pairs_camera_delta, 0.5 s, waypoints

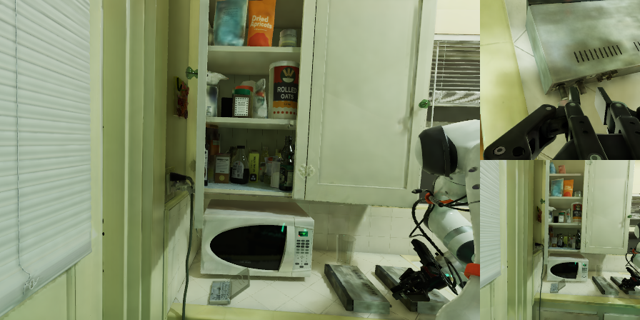R 544 463 807, -66 64 39, 34 -20 92, 24. Camera 553, 4 -100 -6

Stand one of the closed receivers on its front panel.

position x=+3 y=+15 z=-15 rotation rx=+8.1 ry=-15.3 rz=-9.6 grip=-4
